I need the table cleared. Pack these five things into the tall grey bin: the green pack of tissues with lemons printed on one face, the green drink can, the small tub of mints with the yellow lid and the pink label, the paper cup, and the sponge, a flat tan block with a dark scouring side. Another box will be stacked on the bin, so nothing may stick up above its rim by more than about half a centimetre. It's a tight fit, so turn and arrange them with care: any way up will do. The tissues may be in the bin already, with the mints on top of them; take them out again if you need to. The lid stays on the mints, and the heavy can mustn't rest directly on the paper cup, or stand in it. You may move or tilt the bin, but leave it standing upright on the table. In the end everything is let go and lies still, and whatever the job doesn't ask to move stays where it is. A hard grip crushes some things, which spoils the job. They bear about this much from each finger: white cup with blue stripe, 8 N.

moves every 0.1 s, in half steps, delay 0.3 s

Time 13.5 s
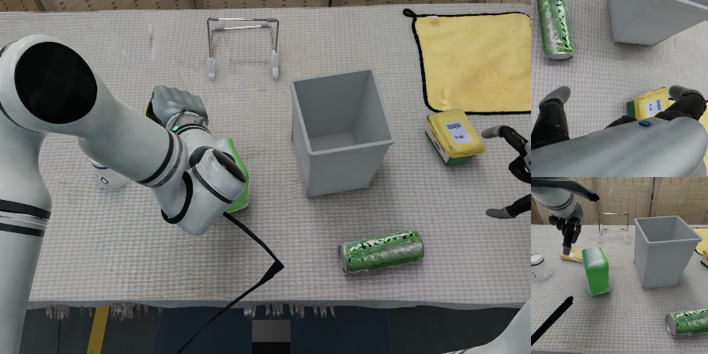C564 R587665337452580537497456590105e621591266 L464674357480598490498510599064e455573311

L532496494508550500508
L531498486506550502510
L529498484506550502508
L527504479506550502510
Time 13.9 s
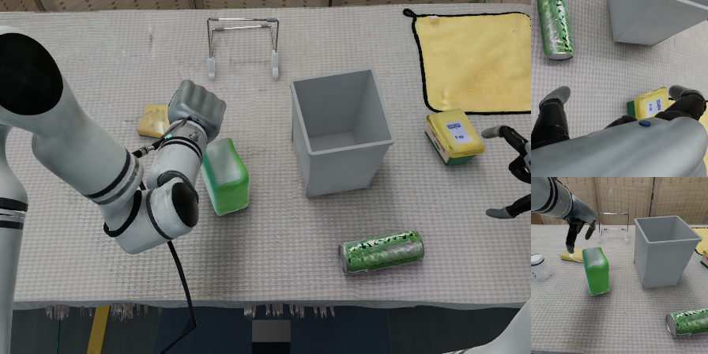C564 R587665337452580537497456590105e621591266 L471672357480598504536504593073e448572311

L523506475506550502508
L518510473504550502507
L511512475504550504505
L503510486506542504500
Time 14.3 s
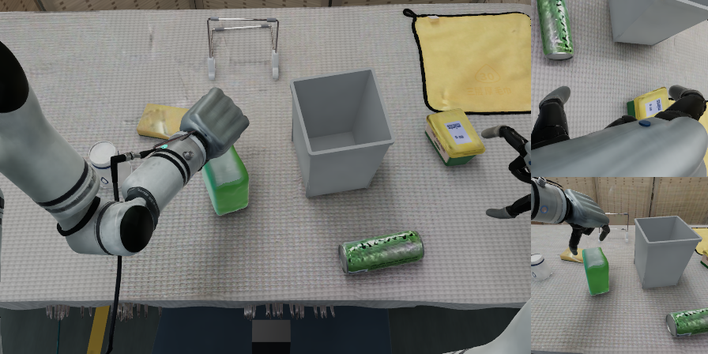C564 R587665337452580537497456590105e621591266 L479671354482597517568500573083e440573311

L498508492504536504500
L496506498502526504500
L494504500502518504500
L496502502502510502500
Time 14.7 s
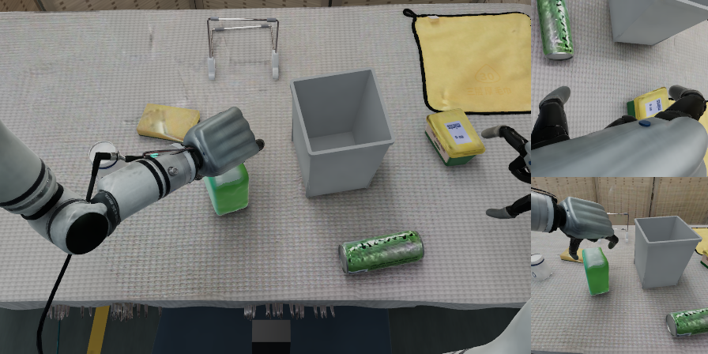C564 R587665337452580537497456590105e621591266 L482673349488596525589499546086e431574310

L494502502
L496502502
hold
hold
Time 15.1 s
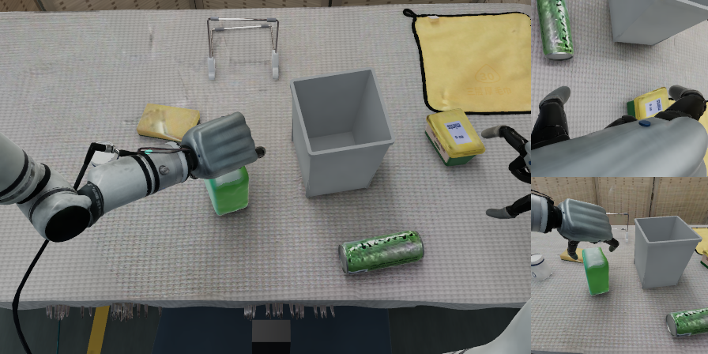C564 R587665337452580537497456590105e621591266 L482674348490596527593500536086e428573310

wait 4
L498514502
L498528504
L500530504
L500524504
L500518502
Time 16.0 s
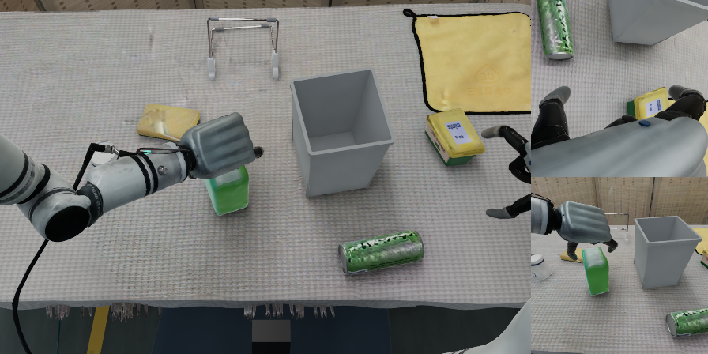C564 R587665337452580537497456590105e621591266 L481677349489596527593500536086e428575310

L500510500
L500510500
L500514502
L500516500
